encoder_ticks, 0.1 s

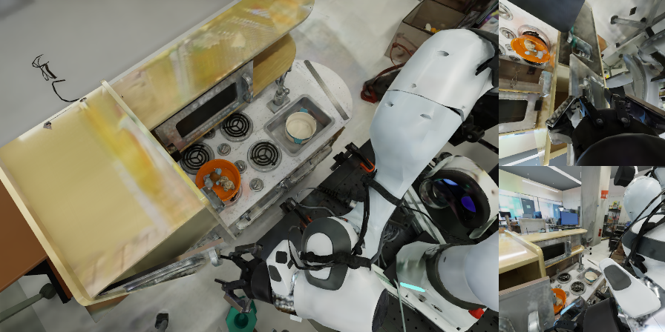R joints -41 63 75 -155 -151 122 106, 326 395 304, 59 49 -65, -63 78 2, 48. Camera 306 333 973, 25 -20 -95, -63 -78 0
1578,2768,2907,283,335,3436,3249,48

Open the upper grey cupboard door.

1572,2752,2905,278,323,3453,3245,49
